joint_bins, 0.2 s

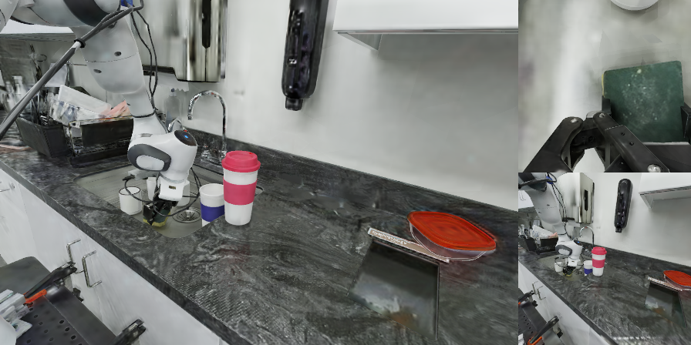R joints 22 40 -2 -120 64 153 45, 508 221 18, -3 40 -92, 100 8 0, 58. Camera 11 -474 520, 80 48 -36, 54 -84 8

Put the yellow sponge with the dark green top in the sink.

128 128 128 128 128 128 128 53
